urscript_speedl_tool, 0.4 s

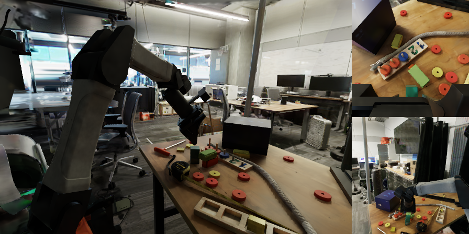R 67 221 611, 64 77 3, -4 8 -100, 51. Camera 316, 0 22 98, 100 -1 0

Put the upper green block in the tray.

speedl(in_tool([-0.017, 0.002, 0.020, -0.05, -0.02, -0.04]), a=5)
rq_move(76)
